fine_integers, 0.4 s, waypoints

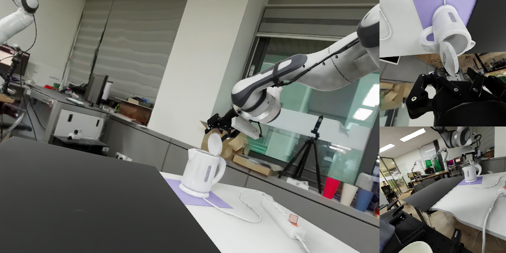R 869 -156 254, 63 10 -77, 2 99 15, 88. Camera 47 406 289, 88 -47 -2, -44 -85 30
86869,-15610,25380,892,24563,1753,8816

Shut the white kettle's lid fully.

86141,-10069,25343,1596,24434,2747,8831
